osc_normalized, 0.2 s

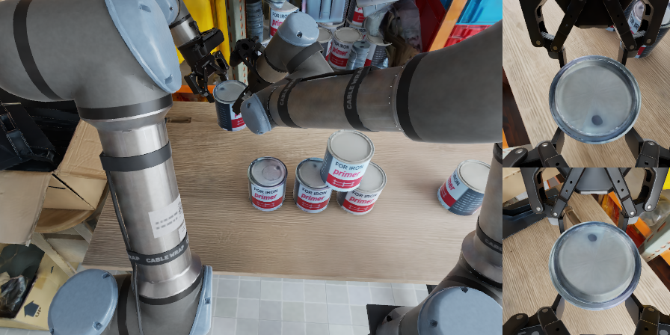R 571 87 144, 25 43 -87, 87 -50 0, 76. L 612 158 144, -25 -44 -86, -87 50 0, 76. Camera -109 4 754, 60 6 -80, 6 -100 -3

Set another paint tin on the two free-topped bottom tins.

[-0.056, -0.032, 0.032, 0.003, 0.000, -0.049, -0.73, -0.043, -0.040, 0.035, -0.001, 0.000, -0.039, -0.74]
